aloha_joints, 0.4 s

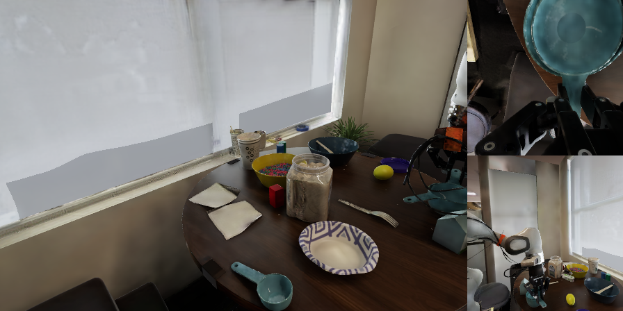R joints -11 -38 -8 -155 -21 121 80, 324 -163 66, 1 -23 -97, 100 7 0, 20. Camera 299 608 420, 68 -62 -39, -69 -71 -9
[-0.186, -0.665, -0.140, -2.711, -0.374, 2.105, 1.401, 0.23]

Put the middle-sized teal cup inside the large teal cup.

[-0.183, -0.665, -0.143, -2.711, -0.374, 2.105, 1.402, 0.43]
